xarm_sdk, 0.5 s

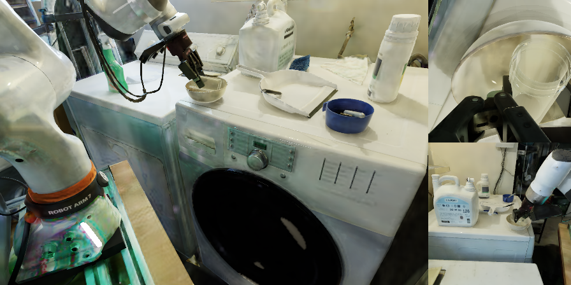R 436 229 59, 34 -28 -90, 66 75 2, 44. Camera 87 -485 347, 38 74 -56, 86 -50 -7
arm.set_servo_cartesian([435.5, 229.2, 59.4, 178.8, 26.2, 138.4])
arm.set_gripper_position(426)

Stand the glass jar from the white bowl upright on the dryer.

arm.set_servo_cartesian([433.0, 227.8, 117.1, 180.0, 28.3, 139.8])
arm.set_gripper_position(40)
